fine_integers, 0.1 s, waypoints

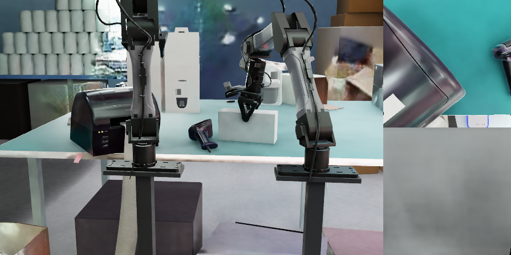R 394 -56 88, 3 15 -99, 98 -21 -1, 89. L 277 273 307, 45 -2 -89, -1 -100 2, 94. Camera -1106 -31 369, 97 11 -21, 12 -99 -1
39406,-5633,8752,-23599,-19126,-1728,8881,27724,27331,30699,30373,-69,7308,9400

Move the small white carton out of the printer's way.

39088,-5895,7927,-23770,-18880,-1471,7634,27730,27333,30706,30373,-70,7315,9400
